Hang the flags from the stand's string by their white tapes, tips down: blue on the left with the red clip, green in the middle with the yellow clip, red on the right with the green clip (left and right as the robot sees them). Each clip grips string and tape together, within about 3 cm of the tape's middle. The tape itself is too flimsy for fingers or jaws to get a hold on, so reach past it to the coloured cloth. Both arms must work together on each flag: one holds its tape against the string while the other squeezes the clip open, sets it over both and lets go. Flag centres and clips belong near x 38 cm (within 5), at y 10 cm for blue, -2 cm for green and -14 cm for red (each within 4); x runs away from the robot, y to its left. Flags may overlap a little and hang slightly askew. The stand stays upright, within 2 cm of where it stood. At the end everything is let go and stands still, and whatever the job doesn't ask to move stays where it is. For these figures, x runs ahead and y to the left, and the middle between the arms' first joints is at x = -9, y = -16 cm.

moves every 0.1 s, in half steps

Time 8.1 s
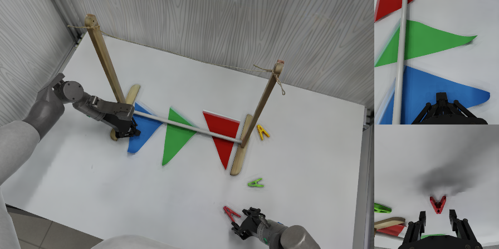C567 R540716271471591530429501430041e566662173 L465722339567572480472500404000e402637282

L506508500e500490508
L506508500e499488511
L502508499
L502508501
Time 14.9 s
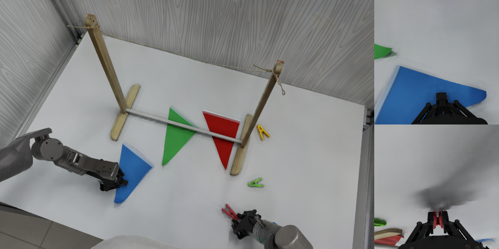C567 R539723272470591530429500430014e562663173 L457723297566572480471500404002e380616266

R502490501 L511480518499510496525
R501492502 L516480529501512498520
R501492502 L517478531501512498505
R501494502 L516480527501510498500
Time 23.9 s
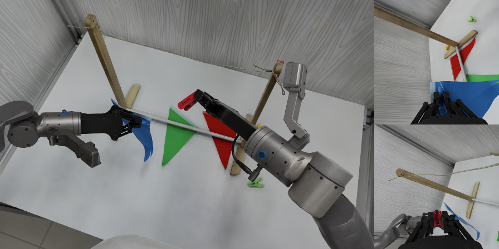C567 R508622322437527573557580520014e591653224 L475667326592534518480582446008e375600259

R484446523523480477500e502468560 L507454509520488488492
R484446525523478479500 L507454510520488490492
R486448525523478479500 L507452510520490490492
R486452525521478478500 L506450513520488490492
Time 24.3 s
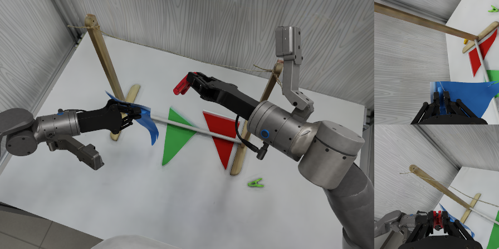C567 R504612326430526566564565541014e592646236 L476658329592524530490590458008e374597255

R485454527521478478500 L506450513520488490492
R484458532523476479500 L507448510521488492492e500480492
R482464532522476481500 L507448510521488492492e500480494
R482468532520476482500e516430543 L508452506519488495492
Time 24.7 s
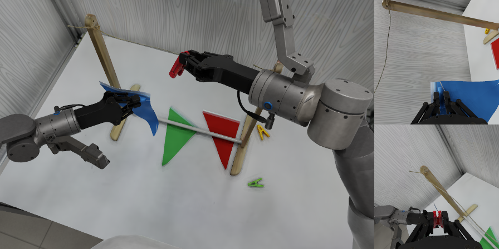C567 R500604331423528558563547561014e591637246 L477648332590514541498596472008e374594253

R482468532519474480500e524414541 L507450509519488495492
R492478531517482481500 L507454509517490495492
R492484525513486486500 L504462507513492496492
R489488520511486489500e513436517 L504466505512494497492
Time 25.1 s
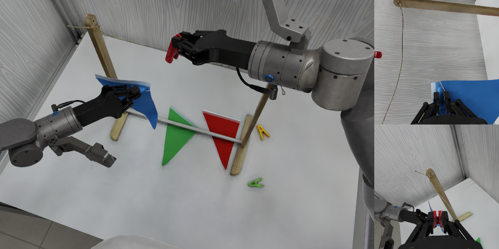C567 R496598336417530548556531577014e594622253 L478639334586506550502599484008e373592251

R491488519508488492500e518436512 L504470505510494497492
R496492524509490489500 L504472505510494497492
R493494527512488490500 L503470503510494497492
R491494526510486493500 L503470503510494497492
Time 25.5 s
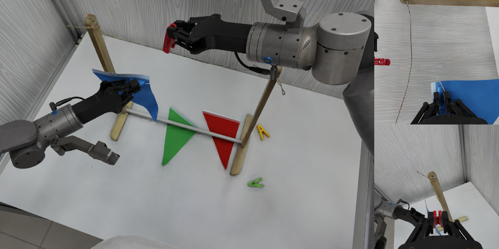C567 R494596340415532542550522584014e595612256 L478634336584502554503600491008e373592250

R490498524508488492500 L503472503510496497492
R496498516505494495500e498466509 L502482501506498498492
R496496514505494496500e498468507 L502486501
R497498518507492494500 L502484501501498498492
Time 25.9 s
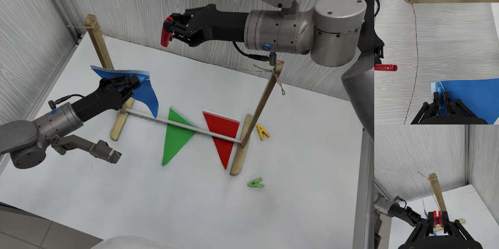C567 R493596343413533538544516588014e594605258 L479631336583500555504600495008e373592250

R495498518507492494500 L501484502
R494496516507494494500 L501486502502498499492
R494498516505494496500 L501486502
R493498512505494496500 L502488501
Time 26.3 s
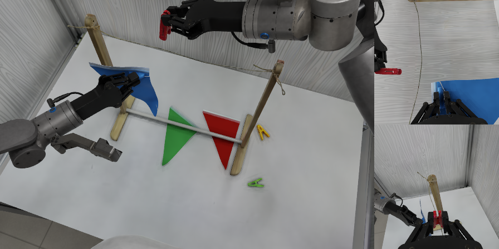C567 R492595346413534534540510591014e592601260 L479629336583499556504600496008e373591249

R495500512505494496500 L501488502
R498498507 L500492500501500498492
R498500509501498498500 L500492500
R496500509503496497500 L502492499
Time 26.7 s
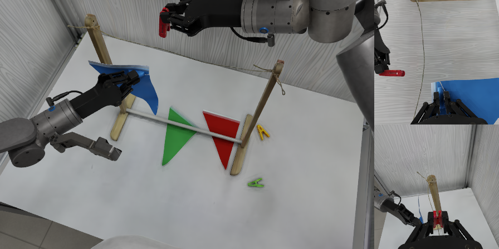C567 R491595347412535532537508593014e590599262 L479628337583498556504600497008e373591249

R496498509503496497500 L501492502
R496498509503496497500 L501490502502498499492
R496498509503496497500 L501490502
R496498509503496497500 L502490499
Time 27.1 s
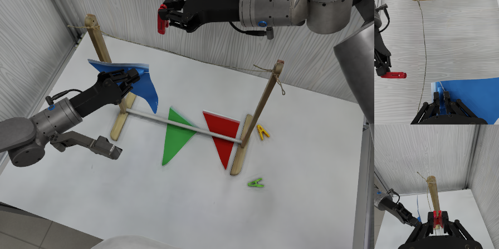C567 R490595348412536530534505594014e588596263 L479626337582498557504600498008e373591249

R496498509503496497500 L502490499
R496498509503496497500 L500490500
R496500509503496497500 L501490502
R497500511503496497500 L501490502501498498492
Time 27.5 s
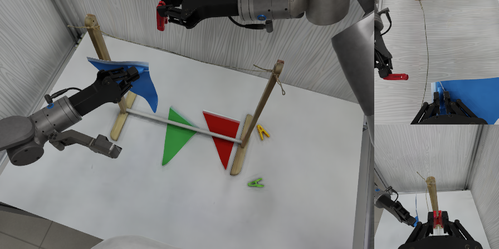C567 R490594350411537528531502595014e586594264 L479625337582498557504600498008e373591248

R496500509503496497500 L502492499
R498498507 L501494498
hold
hold
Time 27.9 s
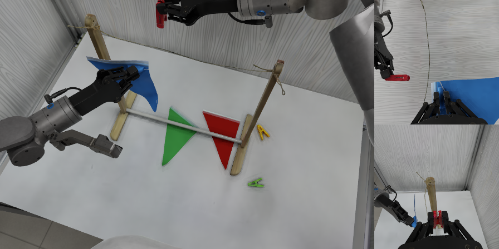C567 R489594351411537527530500596014e584593265 L479625337582497558504600499008e373591248

hold
hold
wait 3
R487504497 L503490503500506500492
R476506496 L506480507500512500492
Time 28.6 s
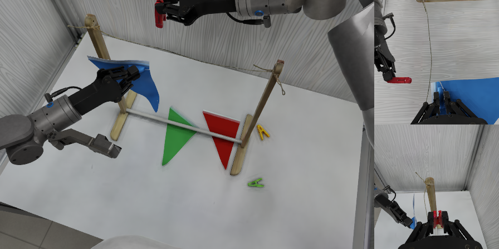C567 R489594351412537528530500595014e584593265 L479624337583497556505600498008e373591248

R469508492 L505474511502512501492
R471508494 L506478515502510501492
R471508494 L508482521500508500492
R471508494 L508484523500506500492
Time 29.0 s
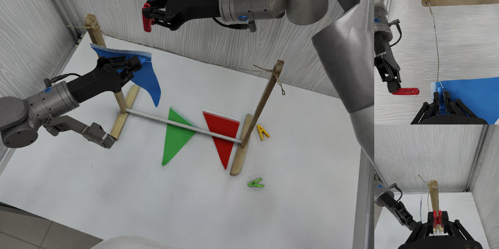C567 R482596350412538528530500595014e581594266 L481619340587497549505600498008e373593250

R469506494 L507490525
R469506494 L508496527
R471508494 L510498528
R471508494 L507498517
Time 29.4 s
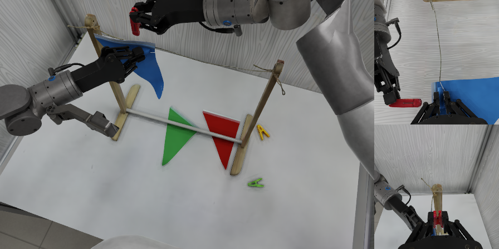C567 R477597349412538528530500595014e579595267 L482618344588497548505600498008e374595254

R474506495 L502498508
R476504494
R480504495
R489510497
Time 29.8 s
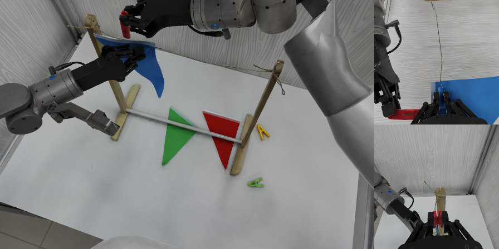C567 R473599348412538528530500596014e577596268 L483618345588497548505600498008e374596255

R496514499
R500518500
R500518500
R502516499
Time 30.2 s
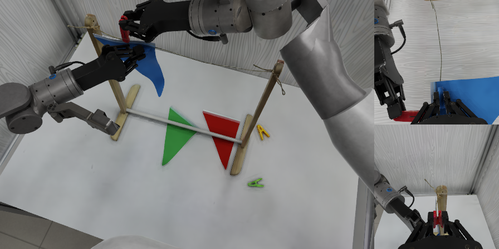C567 R472601348411537527529500596014e577598268 L483618345588497548504600498008e374596255

R502514501
R502514501
R502512501
R502512501
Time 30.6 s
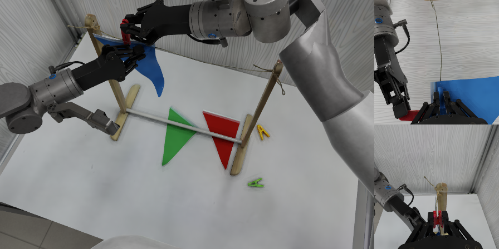C567 R472603348411537527529500596014e578599268 L483618345588497548504600498008e374596255

R500510500
R500512500
R500510500
R502512501e506496498
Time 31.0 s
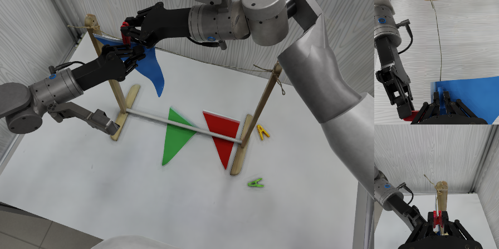C567 R472605348411537527529500596014e578600268 L483618345588497548504600498008e374596255

R502512501e508496498
R502510501
R500508500
R500508500
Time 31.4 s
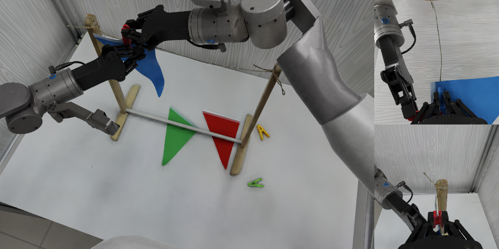C567 R472607348411537527529500596014e578600268 L483618345588497548504600498008e374596255

R502510501
R502506501
hold
hold
hold
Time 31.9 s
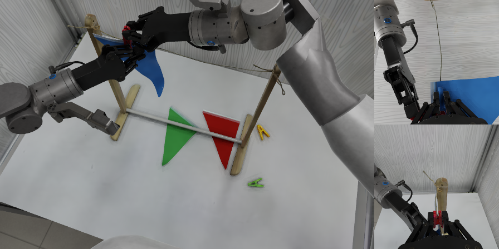C567 R472608348411537527529500596014e578600268 L483618345588497548504600498008e374596255

R500502500500502500524
R500500500500502500524
R499498498500500500517
R500498500
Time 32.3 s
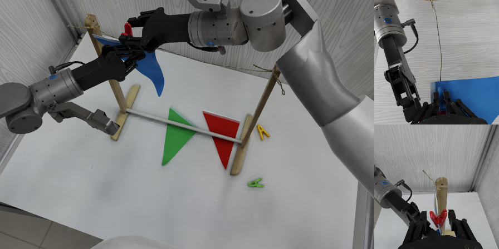C567 R472608348412538528530500595038e579600268 L483618345588497548504600498008e374596255

hold
hold
hold
R506494500
R510488499
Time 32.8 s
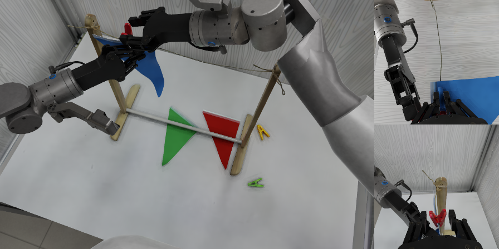C567 R473607348412538528530500595038e579600267 L483618345588497548504600498008e374596255

R513480496 L500502500500500500514
R512478492 L500504500500500500512
R514476492 L498506494500500500510
R516478491 L497508490
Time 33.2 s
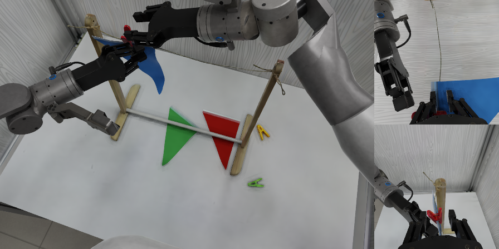C567 R476603347412538528530500595038e581598267 L483619345588497548505600498019e374596254

R517478493 L496508485
R519478493 L493506481
R517478493 L492504479
R520482497503498497500 L493508483
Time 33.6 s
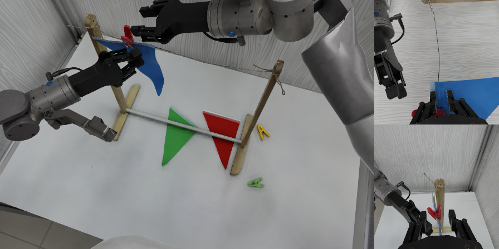C567 R480599346412538528530499595038e584596265 L481619342587497548505600499019e373594252

R523488502507496494500 L496512485
R529492506510496493500 L494514485
R529494506510498493500 L494514485498502501500
R528494505510498491500 L494514485
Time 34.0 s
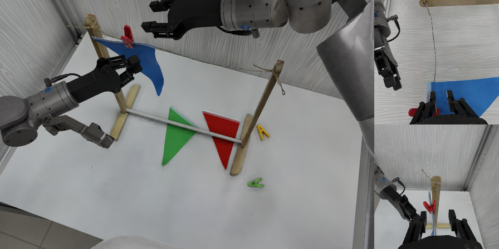C567 R485597347413540528527492596038e586593264 L480621339588497548504600498019e373593250

R526494505510496491500 L494514485
R528492505510496491500 L494514485
R529494506508496492500 L492514488498500501500
R526492505509496493500 L492514488
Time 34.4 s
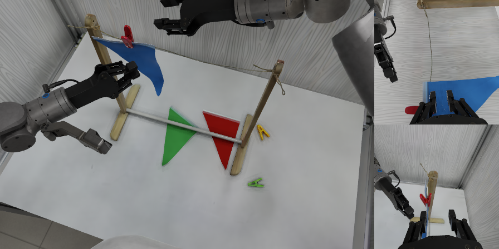C567 R490596348414543528524484596038e587590263 L478624337588497548504600498019e373592249

R527494507510498493500 L494514485498502501500
R529494506510498491500 L494514485
R528494505508496492500 L494512485498500499500
R528492505508496492500 L496514487496502499481
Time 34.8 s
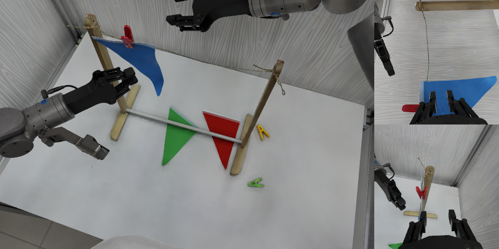C567 R496594349416545529520476595038e588587262 L477626335588498547505600496015e373591248

R529494506510498491500 L496518487494502502481
R529494506510498491500 L495518489492502502489
R528494505510496493500 L497518488492502502500
R528496505510496493500 L497516490492502500500
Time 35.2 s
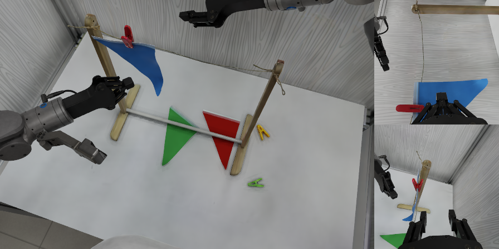C567 R501593350418548531516468593038e589585261 L477629333589501546504600492000e373590247

R531500506510496491500 L499518490492502500500
R531500506509496489500 L499520490490504503500
R526500505508496492500 L497520490490504503500
R526502503510496491500 L496516493492502502500
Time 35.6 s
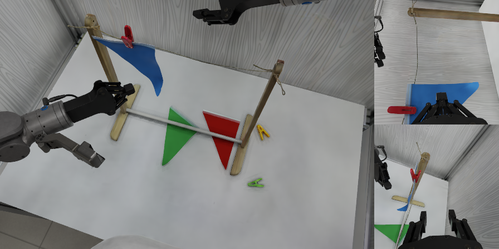C567 R506593350419550531512462592038e590583260 L477632331590504544503599486000e373590247

R530508504510494491500 L498518492492502500500
R530510502509494489500 L498520492490502501500
R528510505509496489500 L498520492490502501500
R528508503510494491500 L500518492492502502500
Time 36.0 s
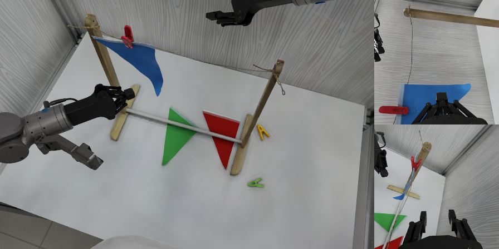C567 R511594351422553532505454589038e591583259 L476635330590507543502598480000e373590247

R530510504510494491500 L500520494492502502500
R530512504509496489500 L500520494490502501500
R528510503509496489500 L500518492490502501500
R527508501510494491500e506482490 L500518492492502502500
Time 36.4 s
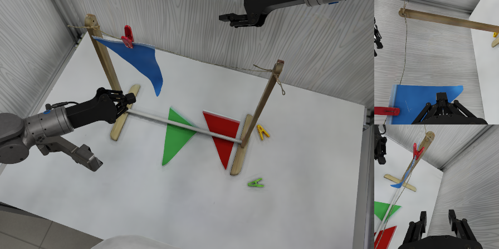C567 R518596351424556533497447585038e593582258 L476639329591511541500597474000e373590248

R530510502510494491500e506482490 L500520492492502502500
R533514505509496489500 L500520492490502501500
R528512505507494490500 L502518493492502500500
R528514503507494490500 L502518493492502502500
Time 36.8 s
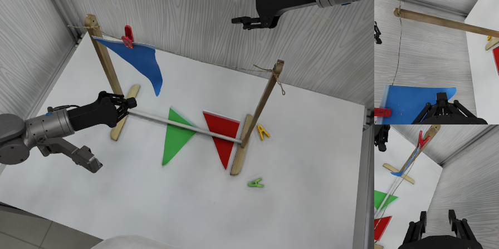C567 R523598352427559533490442581038e594580256 L477642328591513539499595469000e373590248

R526514503509494489500 L502520493490502503500
R527516501509494489500 L502520493492502502500
R525516501508494492500 L503518495494502502500
R523518500508494492500e506486490 L502518493492502500500
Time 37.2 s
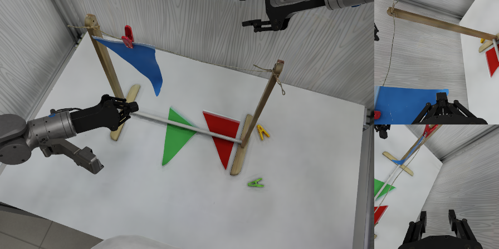C567 R528601352429561534482437576038e595580255 L477645327591517537498593464000e373591249

R523522500507494490500e504486491 L502520493490502501500
R527524501509494487500 L502520493490502503500
R523520500507494490500 L500518494492502502500
R521522500507494490500 L503516495494502502500
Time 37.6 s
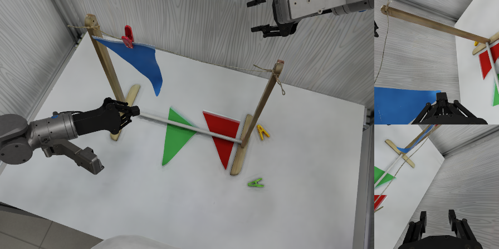C567 R532604353432564535475435572038e596578254 L477648326591520535496591460000e373591250

R521524500507494490500 L503520495492502500500
R521524500508492492500 L503520495492502500500
R521522500506492492500 L502520493492502502500
R523524500506494490500e502488493 L503518495492500502500
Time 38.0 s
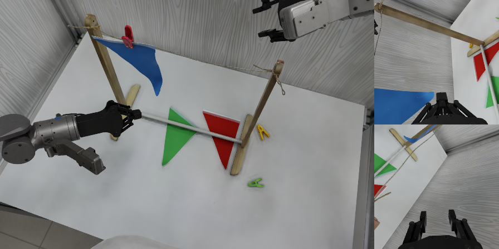C567 R536608353434566535467432566038e597579254 L478652325592522533495589455000e374592252

R523526500507494490500e504486491 L503518495492500502500
R525524499507494490500 L503520495492502502500
R520522498506494490500 L503520497492502502500
R518522499506494490500 L503518497492500502500
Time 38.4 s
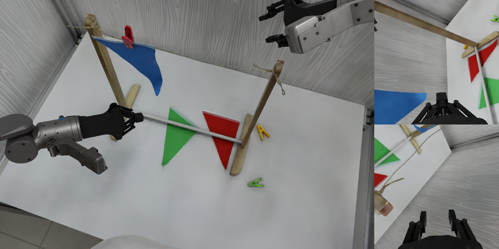C567 R541613353438569536459432560038e598578252 L479656325591525531493586450000e374594253

R518526499507492490500 L505518496492500502500
R520528498508492492500 L505518495492502502500
R518526499506494492500 L503518497494502502500
R518526497504494493500 L503518497494500502500
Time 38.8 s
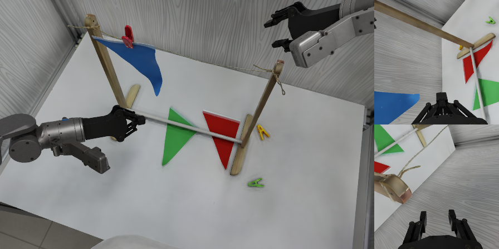C567 R545617353440571537451431554038e599578251 L480659324591528530492584446000e374595255

R515528496506492490500 L505518496492500502500
R516532498506492490500 L505520495492500502500
R513528496504492493500 L503518497494500502500
R513528496504494493500 L503520497492502502500
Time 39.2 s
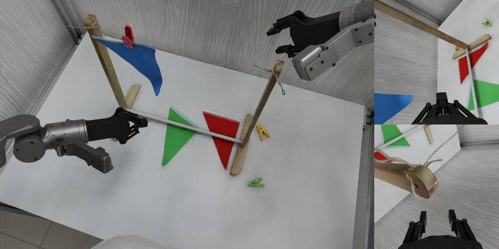C567 R548622352443573537444432548038e600580251 L480663324591531528490581442000e374596256

R516530498506494490500 L503520497492502502500
R515530496506492490500 L503518497492500502500
R513528496504492493500 L503518497492500502500
R514528498504494493500 L503518497494500502500
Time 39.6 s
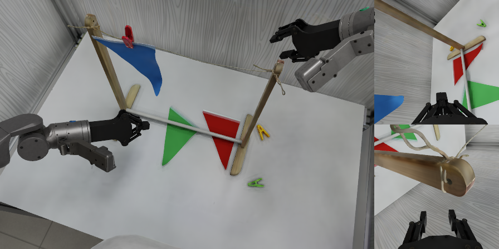C567 R552627352446575538438434542038e601581250 L481666324591533526489578439000e375598258

R516530498504494491500 L503518497494500502500
R515530496504492491500 L505520496492502502500
R513528496504492493500 L503520497492502502500
R513530496504492493500 L504518499492500502500
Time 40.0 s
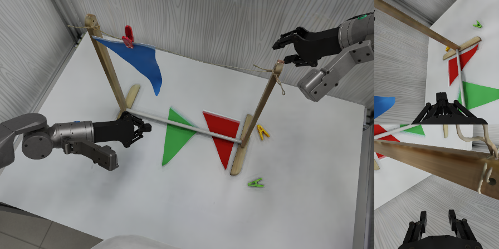C567 R555632352449577538432437536038e602582250 L482669323590536524488575435000e375599260

R513532494506492490500 L503518497492500502500
R513532494506492490500 L505518496492500502500
R511528495504492493500 L504518499494500502500
R511530495502492493500 L505518496494500502500
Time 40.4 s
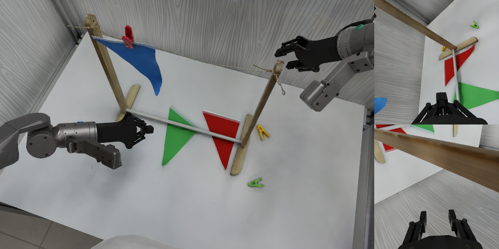C567 R558637352452579538426440529038e603584249 L483672323590538523487572432000e376601261

R509530495504492493500 L503520497492500502500
R511530495504492491500 L503520497492500502500
R509528495502492493500 L504520499492500502500
R507528496504492493500 L505520496492502502500
